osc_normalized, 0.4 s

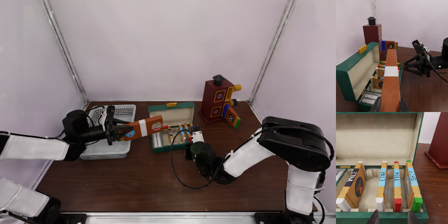R 312 -100 83, 95 17 -27, 18 -98 0, 32. L 287 166 204, 35 -94 -6, -94 -35 1, 21. Camera -176 10 659, 77 0 -63, 0 -100 0

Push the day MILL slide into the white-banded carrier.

[-0.002, -0.002, 0.001, -0.003, -0.001, -0.001, 0.32, 0.000, 0.000, -0.003, 0.000, 0.000, 0.000, 1.00]
